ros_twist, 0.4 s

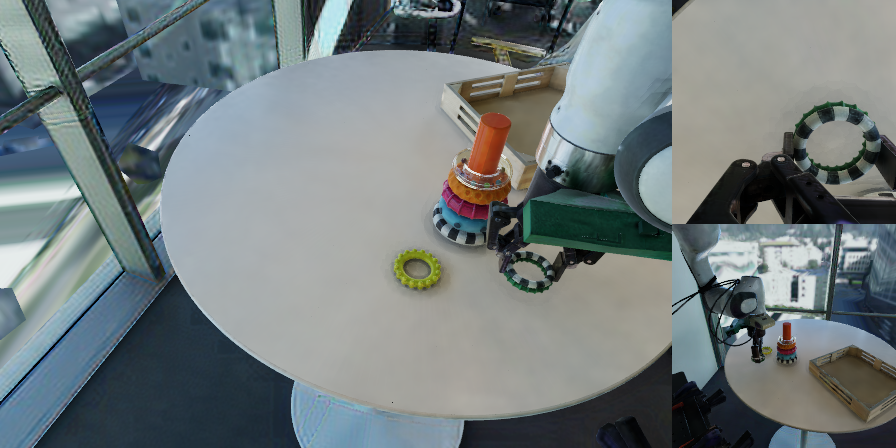R 483 98 60, 0 0 -100, 64 77 0, 62. Camera 276 494 524, 61 -33 -72, -47 -88 0

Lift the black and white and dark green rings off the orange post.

twist: {linear: {x: -0.002, y: -0.001, z: -0.070}, angular: {x: 0.00, y: 0.00, z: 0.00}}
gripper: {position: 0.021}
